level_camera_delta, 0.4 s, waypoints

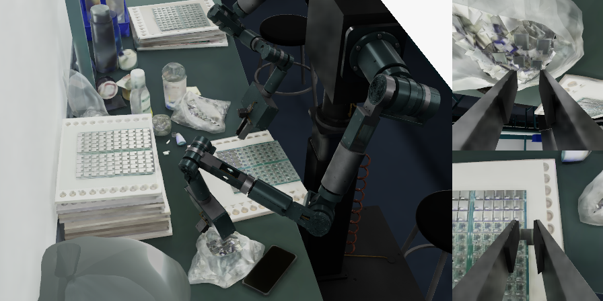R 50 1232 1675, -49 86 -15, -28 0 96, 16. L -9 1232 1226, 29 94 18, -51 -1 86, 24. Camera 1306, 0 61 79, 100 0 0

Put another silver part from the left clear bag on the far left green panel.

R494525487500500500495 L491520484500506500499
